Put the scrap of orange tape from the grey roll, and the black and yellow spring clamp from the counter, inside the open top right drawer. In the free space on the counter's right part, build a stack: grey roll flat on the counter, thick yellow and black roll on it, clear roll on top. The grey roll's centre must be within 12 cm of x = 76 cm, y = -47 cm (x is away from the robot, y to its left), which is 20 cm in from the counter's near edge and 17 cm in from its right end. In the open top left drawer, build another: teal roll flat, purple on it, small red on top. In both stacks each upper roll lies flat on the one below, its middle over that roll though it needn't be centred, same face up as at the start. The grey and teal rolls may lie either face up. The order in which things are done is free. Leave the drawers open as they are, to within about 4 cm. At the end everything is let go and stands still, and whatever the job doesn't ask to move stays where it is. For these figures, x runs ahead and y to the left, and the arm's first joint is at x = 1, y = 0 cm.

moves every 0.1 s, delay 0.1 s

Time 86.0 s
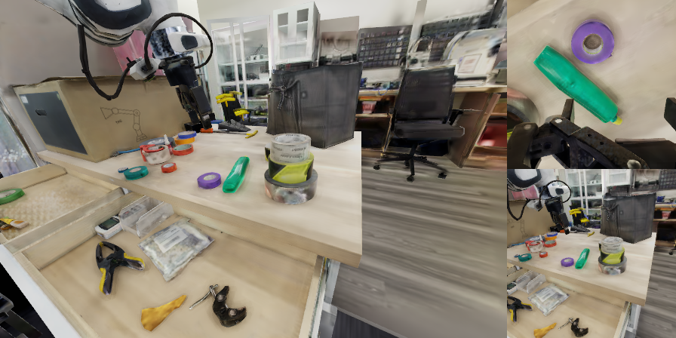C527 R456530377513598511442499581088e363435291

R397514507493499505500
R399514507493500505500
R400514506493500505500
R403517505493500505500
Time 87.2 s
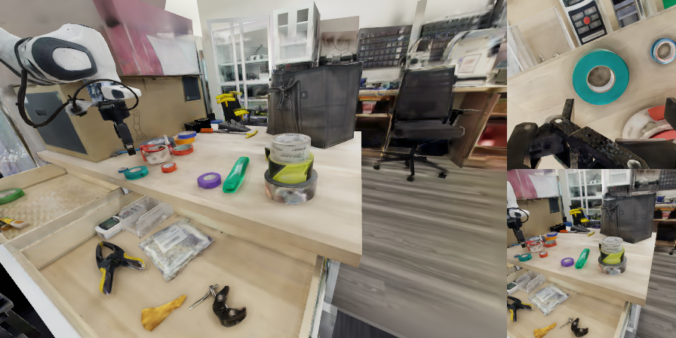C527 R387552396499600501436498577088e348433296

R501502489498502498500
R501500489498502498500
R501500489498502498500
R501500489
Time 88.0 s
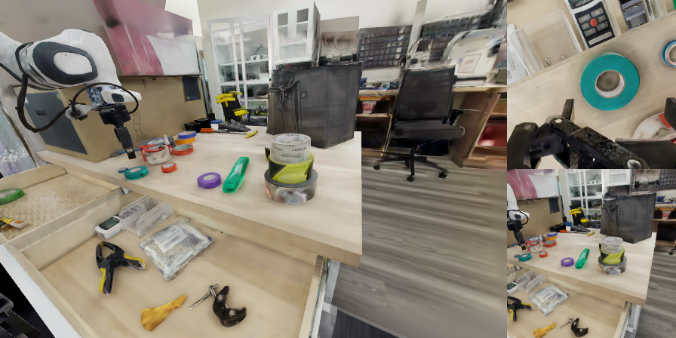C527 R388554393500600499438501578088e348433296

R498498499
hold
hold
hold
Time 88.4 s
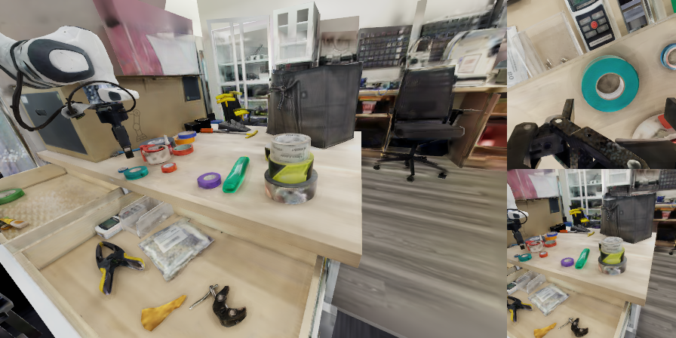C527 R387553392500600499438501578088e347432295

R501501501
R501501502
R501501502
R501501502
R500501502
R501501502
R501501502
R500501502
R500501502
R500501502
R500514502
R500527502
R500539501
R500545500
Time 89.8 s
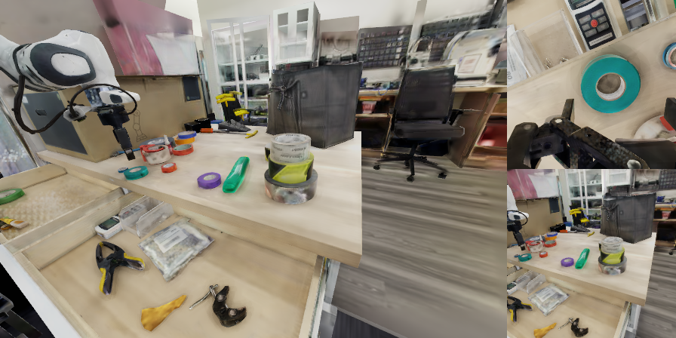C527 R388556393501600499438501578088e347433296

R499541500
R498534501
R497520501
R497509501
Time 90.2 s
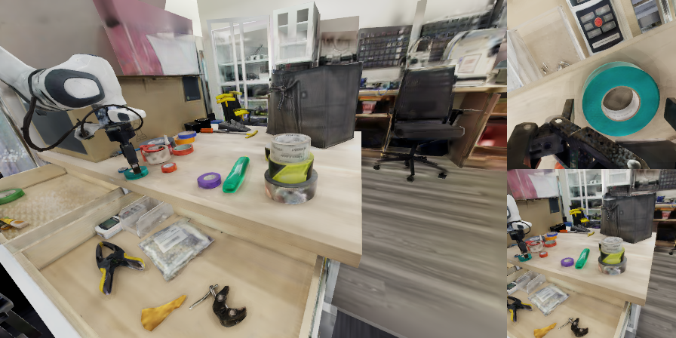C527 R388568393502600499438502578088e349437301

R497502501
R497499502
R497499501
R497499501
R497499501
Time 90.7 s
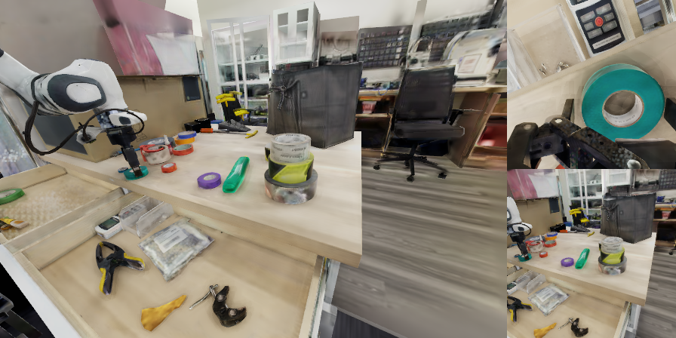C527 R388570393502600499438502578088e349438303

R497499501
hold
hold
hold
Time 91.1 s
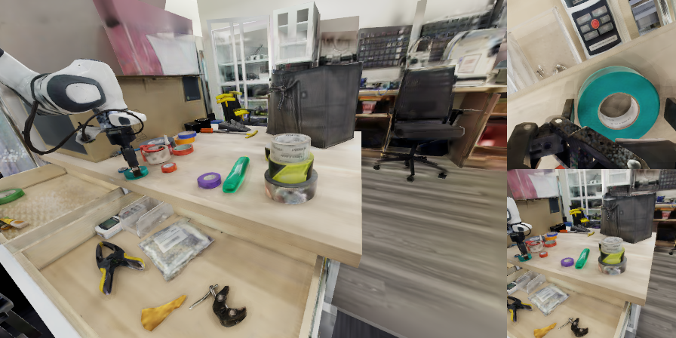C527 R387570393501600499438501578088e349438303

R501499499
R501499499
hold
hold
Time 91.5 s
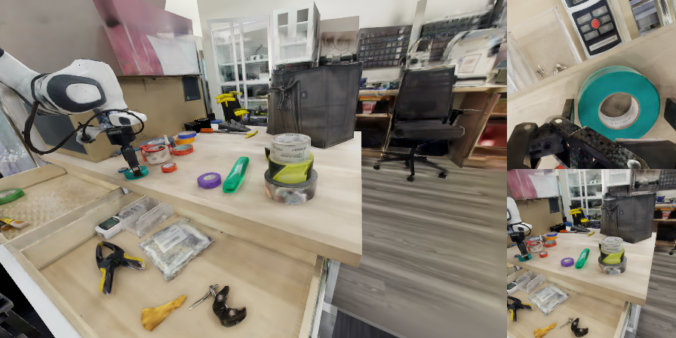C527 R387570393500600499438501578088e349438303

hold
hold
hold
R500499499500500500460
R500499499500500500460
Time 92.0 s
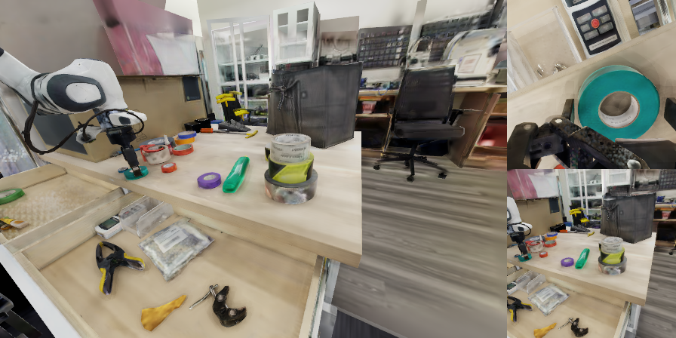C527 R387570393500600499438501578086e349438302

R500499499500500500460
R500499499500500500460
R500500499500500501460
R500500499500500501460
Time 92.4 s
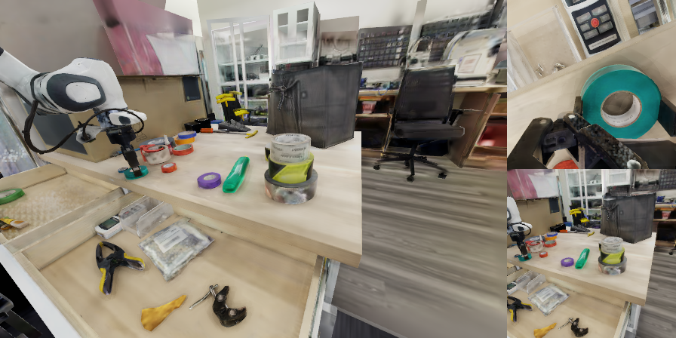C527 R387569393500600500438501578072e349438302

R500496499500500500460
R500492499
R499482499
R499472498
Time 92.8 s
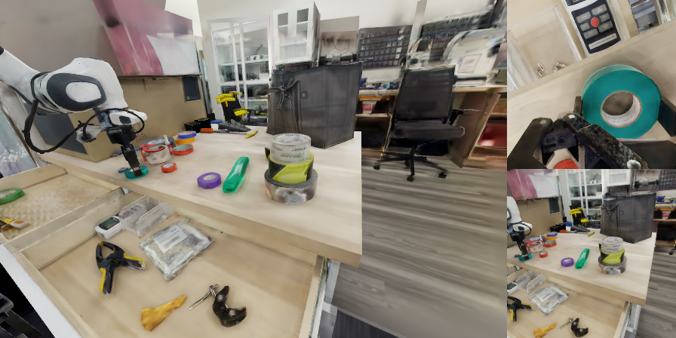C527 R388569393500600500438500578072e349438302

R498468497
R499467497
R499476497
R500487497
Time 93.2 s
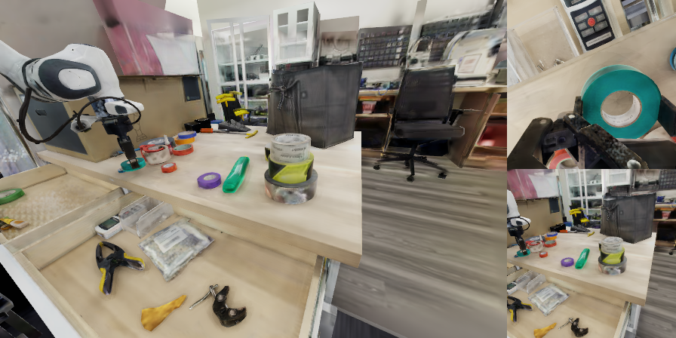C527 R387562394500600501438499578072e348435299

R501495497
R501500496
R501501497
R501501497
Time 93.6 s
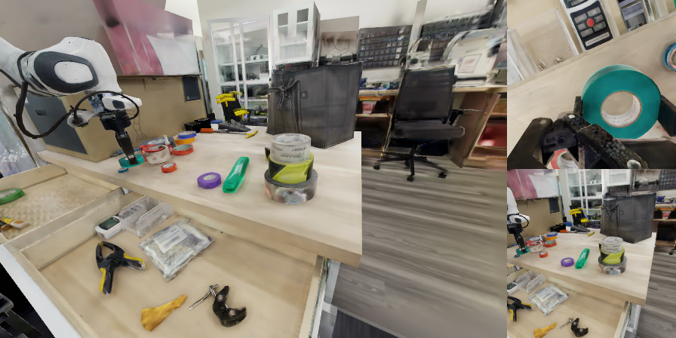C527 R387558394499600501438499578072e348434297

R502501497
R502500498
R502500499
hold
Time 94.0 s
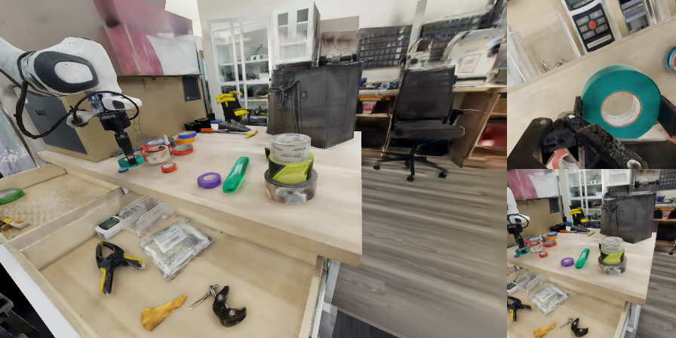C527 R387558393499600500437500578072e348434297

hold
hold
hold
hold
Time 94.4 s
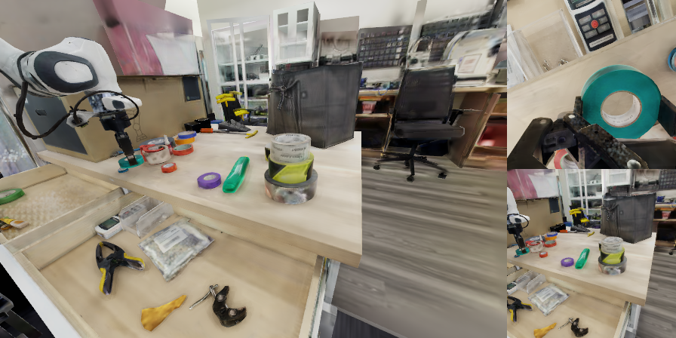C527 R387558393500600500437500578072e348434297

hold
hold
R495490501
R490481502
R466479503
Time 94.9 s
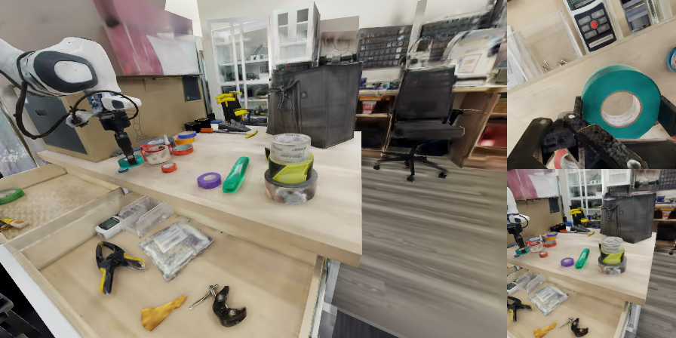C527 R387558393500600499438501578072e347434297

R445480504
R422492504500499501490
R408504501500498501490
R403515499
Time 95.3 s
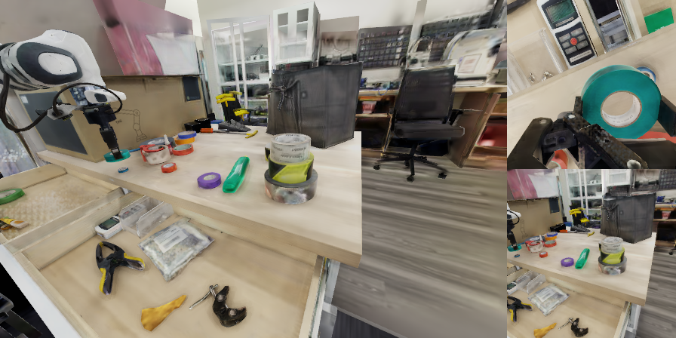C527 R375553395501600499438501578072e344432295

R405520499501498500490
R408523501
R410524502502498500490
R412530504
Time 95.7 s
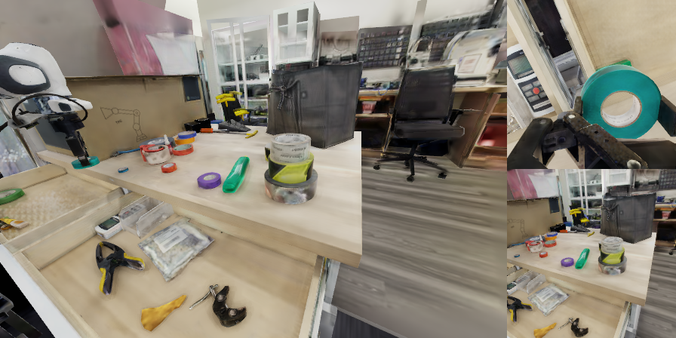C527 R341558395500600498436502577072e335432295

R414536507502498500490
R417546508
R420554510502498501490
R429567512
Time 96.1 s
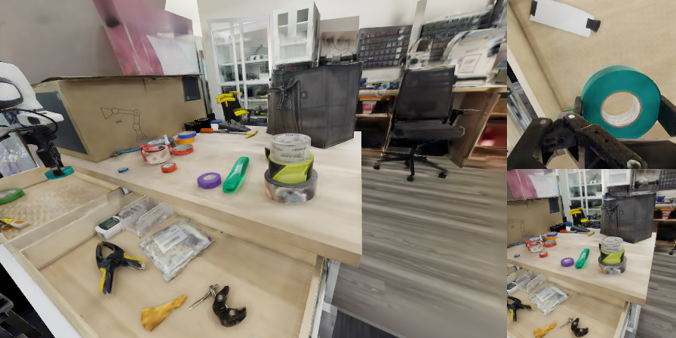C527 R314567395501600498434502575072e328435300

R436576515
R454583515
R468587515501499501490
R483573515
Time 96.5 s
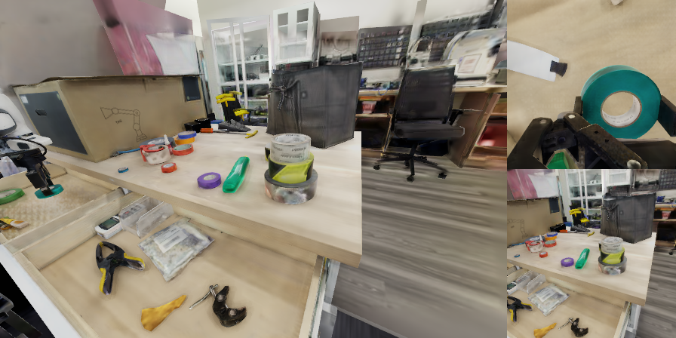C527 R296584395501600498433502574072e321443309

R493558515
R498539515
R499526514
R498514512
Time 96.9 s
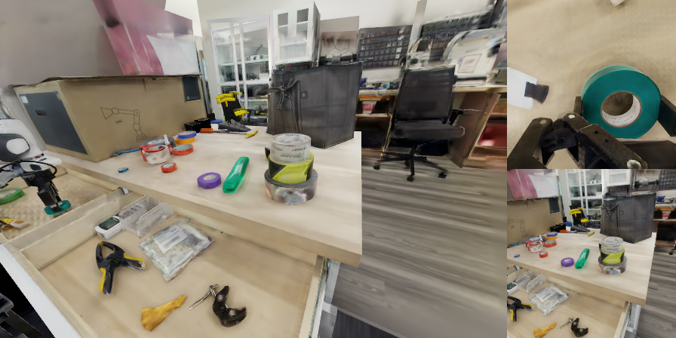C527 R293604396501600497432503574072e317456319

R497508510
R497505508
R497504507
R498504505
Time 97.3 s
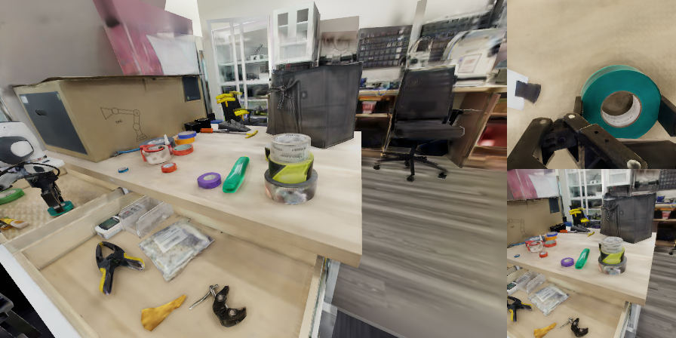C527 R293606397501600498432502574072e317458320

R498504503
R499503501
hold
hold
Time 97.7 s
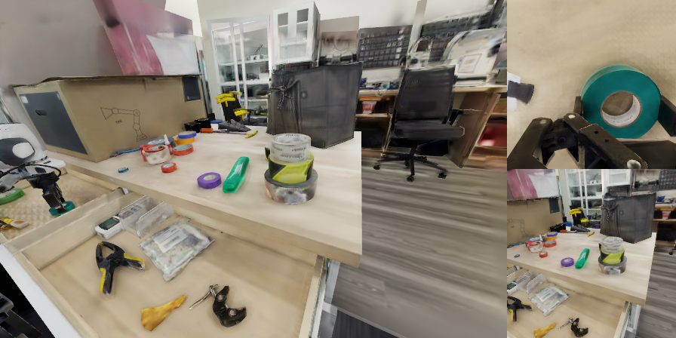C527 R292607398500600499432501574072e317459321

hold
hold
R500499499500500500516
R500499499500500500517
